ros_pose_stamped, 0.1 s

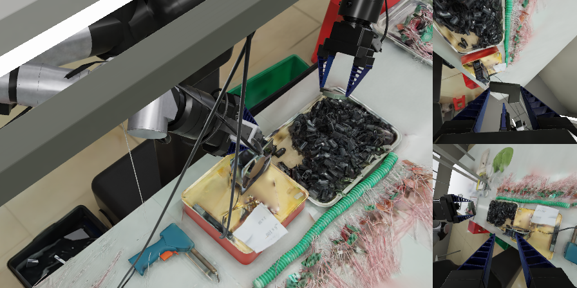R 297 -134 336, 31 65 -70, 28 -76 -59, 47. L 320 118 303, 31 -59 -75, 93 1 38, 70. Camera 717 -630 1227, -42 40 -82, 69 72 0
right_pose: {position: {x: 0.2966, y: -0.1339, z: 0.3361}, orientation: {x: -0.917, y: -0.078, z: -0.198, w: 0.336}}
right_gripper: {position: 0.0465}
left_pose: {position: {x: 0.3205, y: 0.1184, z: 0.3029}, orientation: {x: 0.698, y: 0.621, z: -0.086, w: 0.346}}
left_gripper: {position: 0.0698}

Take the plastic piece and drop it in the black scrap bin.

right_pose: {position: {x: 0.3217, y: -0.0940, z: 0.3710}, orientation: {x: -0.906, y: -0.088, z: -0.213, w: 0.355}}
right_gripper: {position: 0.0475}
left_pose: {position: {x: 0.3347, y: 0.0756, z: 0.3330}, orientation: {x: 0.701, y: 0.592, z: -0.098, w: 0.385}}
left_gripper: {position: 0.0294}
